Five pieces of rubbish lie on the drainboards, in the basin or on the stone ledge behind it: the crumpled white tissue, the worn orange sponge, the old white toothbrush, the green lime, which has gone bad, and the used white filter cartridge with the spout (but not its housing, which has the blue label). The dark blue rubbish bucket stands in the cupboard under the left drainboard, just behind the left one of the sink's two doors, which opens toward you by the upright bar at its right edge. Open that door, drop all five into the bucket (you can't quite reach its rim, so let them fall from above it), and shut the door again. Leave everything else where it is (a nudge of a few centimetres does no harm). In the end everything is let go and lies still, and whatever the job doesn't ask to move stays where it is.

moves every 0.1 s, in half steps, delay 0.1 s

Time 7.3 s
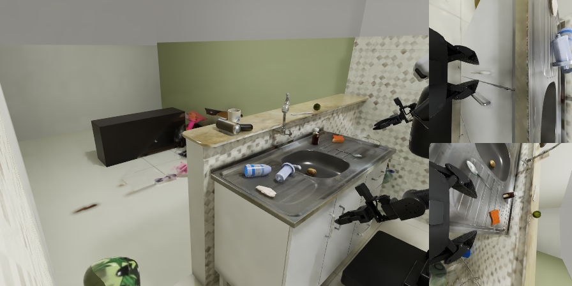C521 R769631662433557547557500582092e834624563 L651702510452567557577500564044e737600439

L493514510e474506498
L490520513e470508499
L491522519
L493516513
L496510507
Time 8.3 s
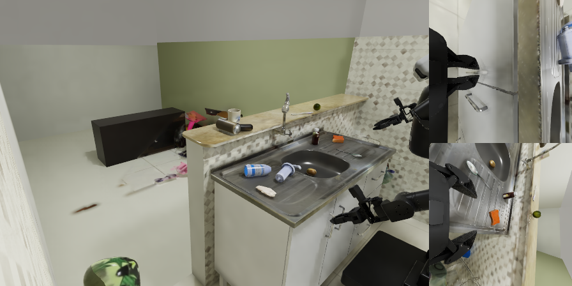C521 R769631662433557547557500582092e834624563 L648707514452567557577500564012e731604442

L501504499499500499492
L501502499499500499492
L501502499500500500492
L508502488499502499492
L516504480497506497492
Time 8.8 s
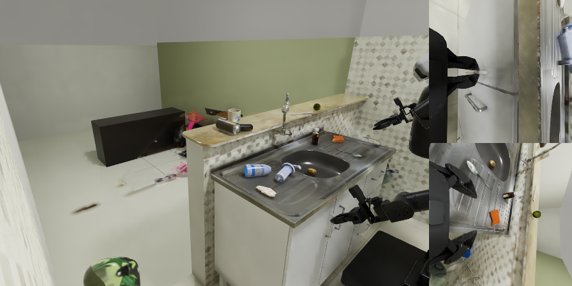C521 R769631662433557547557500582092e834624563 L648707514452567557577500564009e730603441

L516504477496506496492
L516504474494504497492
L519504471494506497492
L519504468496506496492
L519504468496506496492
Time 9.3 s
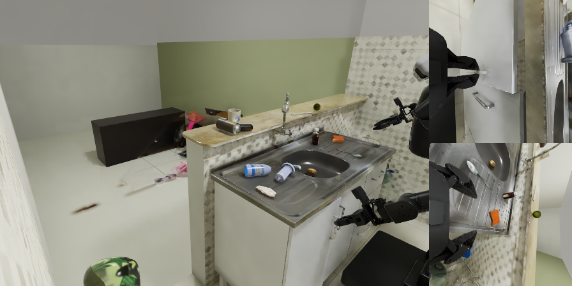C521 R769631662433557547557500582092e834624563 L652707510456569558580500560009e730600438

L519504468496506496493
L519504466494506497493
L519504466494506497493
L514504477
L511504477497504497493
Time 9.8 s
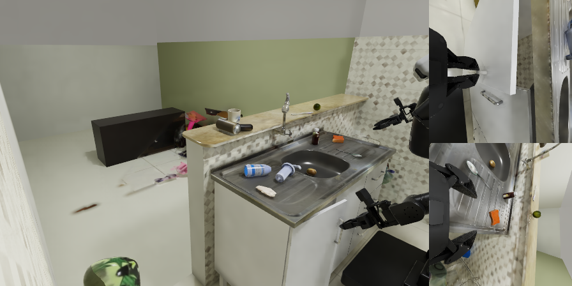C521 R769631662433557547557500582092e834624563 L655707503461572558583500556009e729596435

L513504471494506497493
L515504464494506497493
L515504464494506497493
L515504464494506497493
L515504464494506497493
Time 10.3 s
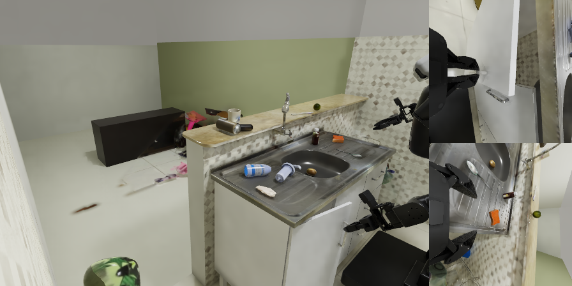C521 R769631662433557547557500582092e834624563 L658707498465574558585500552009e729593433

L513504463494506497493
L513504466494506497493
L512504464494506497493
L510504463494506497493
L510506460491506497493
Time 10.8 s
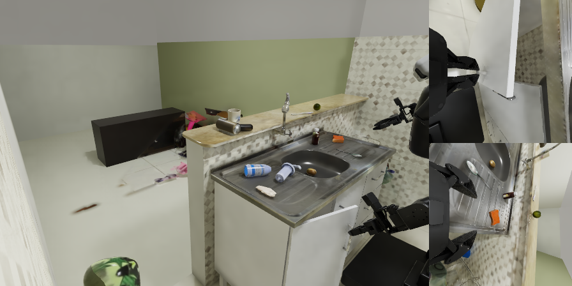C521 R769631662433557547557500582092e834624563 L661707491469576557588500547009e728589431

L510506460491506497493
L510504460494506497493
L510504457494504497493
L510506457493504499493
L509506462493504499493
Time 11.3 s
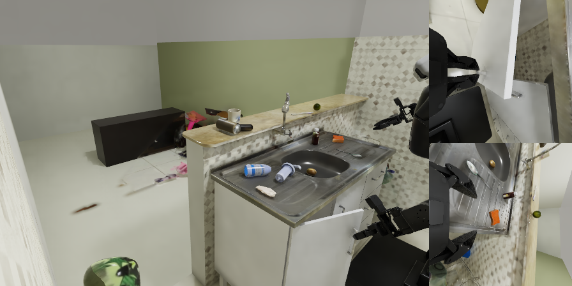C521 R769631662433557547557500582092e834624563 L663707485474579556590500543009e726586429

L507506460491506497492
L507506457493506496492
L506506456491506497492
L504506455493504499492
L504504455493504499492
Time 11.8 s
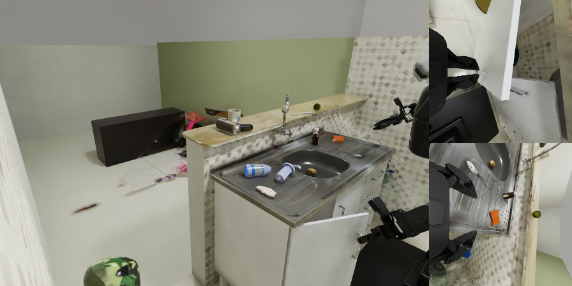C521 R769631662433557547557500582092e834624563 L664707478478581555593500538009e725584428

L503506453491504497492
L504506455491506497492
L505504457493504499492
L502504455493504499492
L500506456493504499492
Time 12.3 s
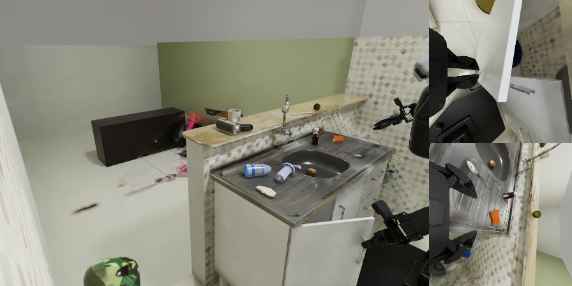C521 R769631662433557547557500582092e834624563 L665708470482583553594500533009e723582427

L499506458491506497492
L499504455490504499492
L499504452490504499492
L497504453493504499492
L497504456493506499492
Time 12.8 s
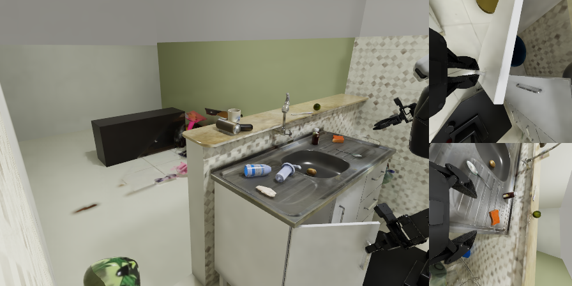C521 R769631662433557547557500582092e834624563 L666708463486586550596500528009e721580426

L498504459493504499492
L495504459493504499492
L493504458492504500492
L492504456492504500492
L493504458493504499492
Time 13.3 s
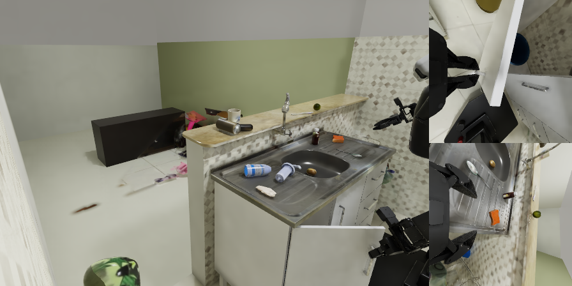C521 R769631662433557547557500582092e834624563 L666708456489587547597500522009e719579426

L492504456493504499492
L492504459492504500492
L491504461492504500492
L491502463494504500492
L491502463494504500492
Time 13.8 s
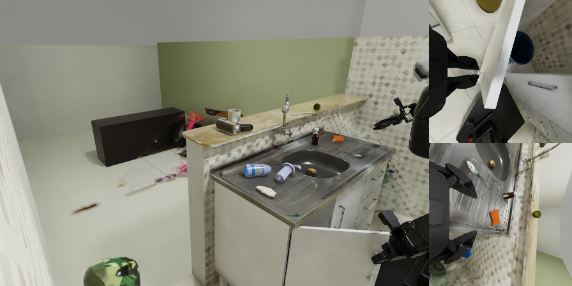C521 R769631662433557547557500582092e834624563 L665708448492590544598500517010e716579427

L489502465494504500492
L489502465494504500492
L486502465494506500492
L486502465494506500492
L488502466493504502492
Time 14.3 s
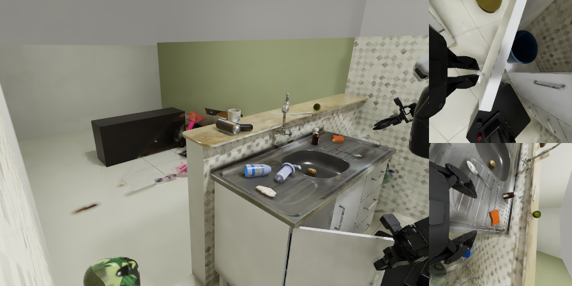C521 R769631662433557547557500582092e834624563 L663709440495591541599500512010e713581427

L486502468493504502492
L488502469494504500492
L491502480497502500518
L494502492499500501518
L497500500500500500515
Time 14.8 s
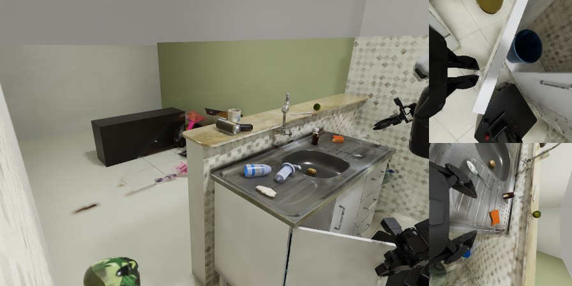C521 R769631662433557547557500582092e834624563 L661709434496593537600501509015e710582428

L501500499499500499506
hold
hold
hold
hold
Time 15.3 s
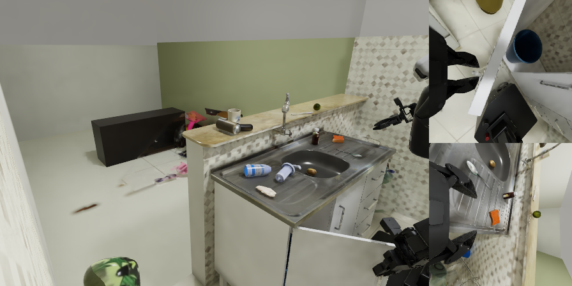C521 R769631662433557547557500582092e834624563 L661709434496593537600500509025e710581428

L501484493500500500506
L501468487500500500506
L501436482500500500520
L502412483500500500517
L501400487500500500528
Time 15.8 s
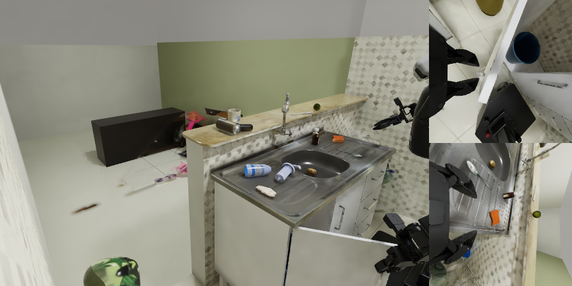C521 R769631662433557547557500582092e834624563 L661700432496593537600501509038e711574426

L503400494500502500520
L501400499500502500529
L503400497497500500521
L501398496497500500530
L501398499500502500521
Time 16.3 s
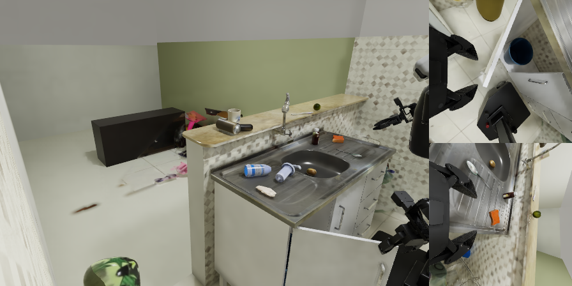C521 R769631662433557547557500582092e834624563 L661676431496593537600500509075e716553422

L499438499500500500514
L499478499499500501506
hold
hold
hold
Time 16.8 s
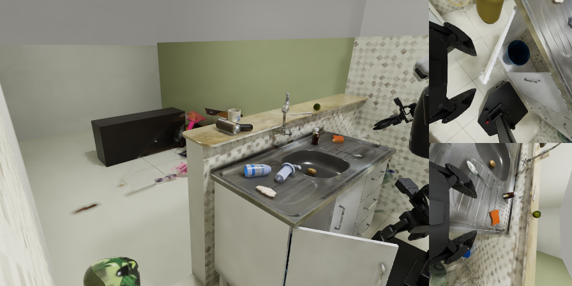C521 R769631662433557547557500582092e834624563 L661665431496593537600501509093e718545422

hold
L472504518504498501500e487512499
L397510568516492509500e455540498
L308506635527484518500e415570505
L255484692537482522500e387582517
L344480633524492515500e425550515
L355462632524492512500e426542523
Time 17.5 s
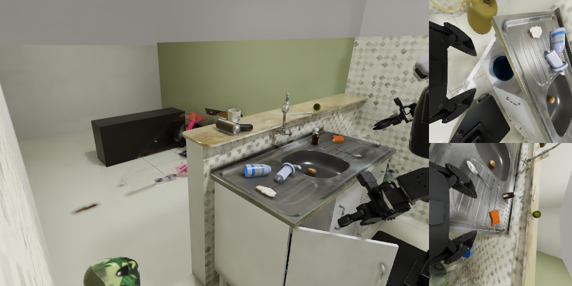C521 R769631662433557547557500582092e834624563 L626665456482583552597508521093e704555424

L349450638528486508500e422540530
L366440643526496511500e427532530
L444470562511498505500e469512515
L486494509
hold
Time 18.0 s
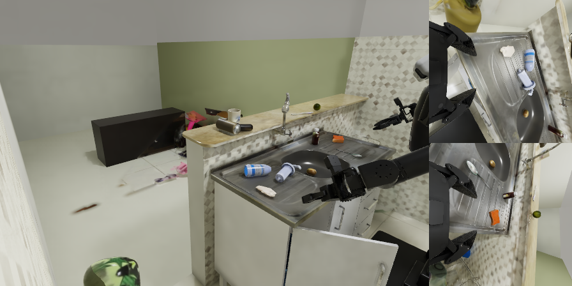C521 R769631662433557547557500582092e834624563 L601656480474573563595510529093e690562429

hold
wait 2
L488502510500496500500e490502504
L453506532503486497500e467508518
L412508563506476494500e434514537
L383506588507468493500e412514557
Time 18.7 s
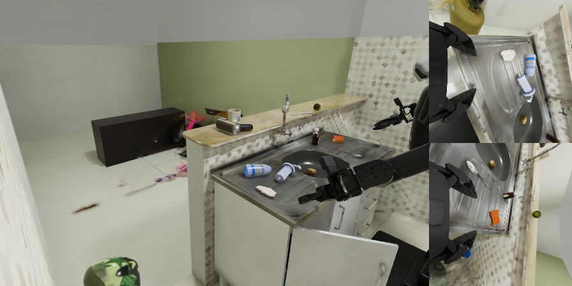C521 R769631662433557547557500582092e834624563 L595657483470572562593507537093e686563432

L380502601503466491500e403508570
L391494600498468490500e407496577
L410482591496474490500e419486577
L434478570494480492500e438482565
L459482544496488496500e463486542
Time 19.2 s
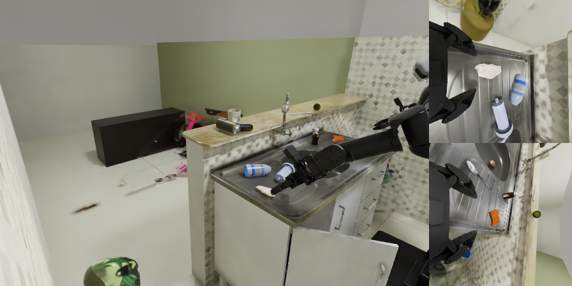C521 R769631662433557547557500582092e834624563 L569656505459575552579500562093e666563447

L483492517e485494519
hold
hold
hold
hold
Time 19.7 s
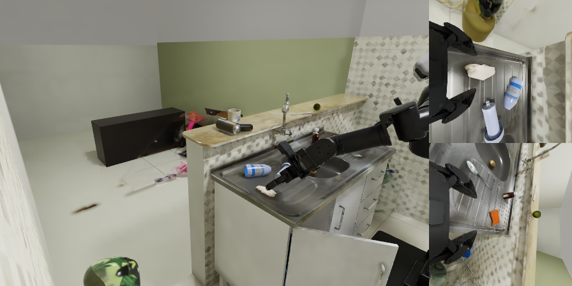C521 R769631662433557547557500582092e834624563 L565655508458576549576500565093e661561452

L496508504499500499496
L492516509
L492518512
L494520506
L496518504
L497518506
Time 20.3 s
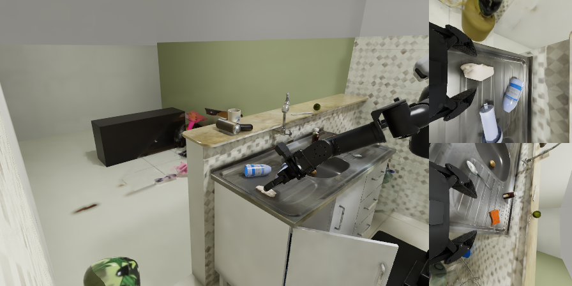C521 R769631662433557547557500582092e834624563 L563658511459577549576500565089e658560457

L497514506
L497512503
L497512503
L499512504
L499510504
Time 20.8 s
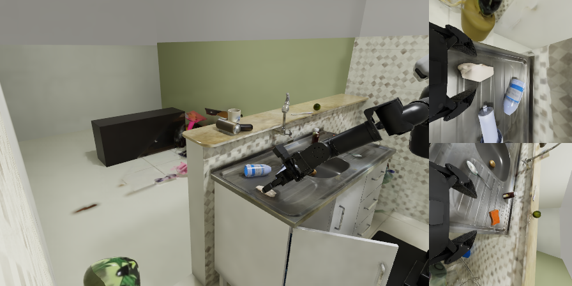C521 R769631662433557547557500582092e834624563 L562660512459577549576500565089e656560461

L499508504
L499508504
L499510504
L499510504
L499510504
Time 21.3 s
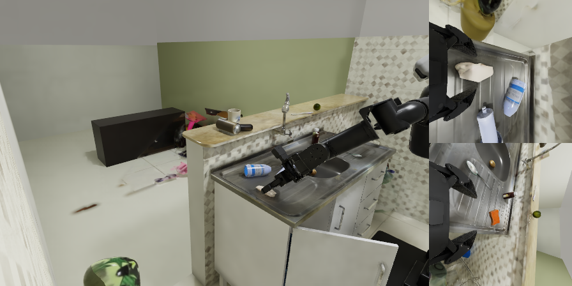C521 R769631662433557547557500582092e834624563 L561662513459577549576500565089e654560464

L499508504
L499508504
L499508504
L499508504
L499508504
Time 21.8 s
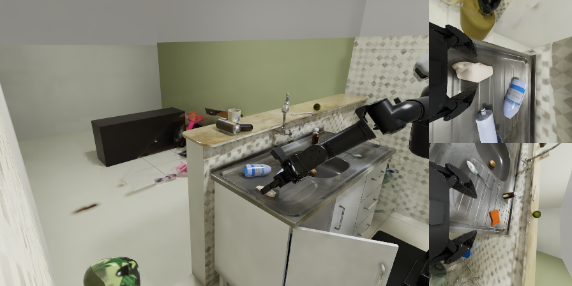C521 R769631662433557547557500582092e834624563 L560664514459577549576500565089e653560466

L499506501
hold
hold
hold
hold
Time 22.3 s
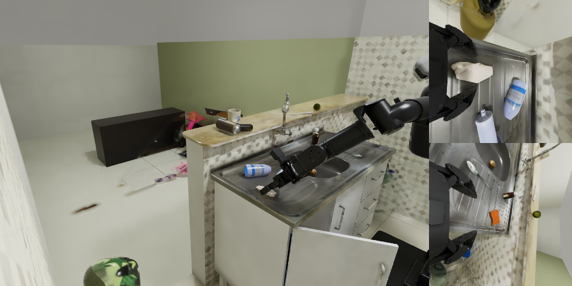C521 R769631662433557547557500582092e834624563 L560665514459577549576500565089e653560468

L502504504
L502506504
L501508501501500499500
L500508500
L500510497
L501508499
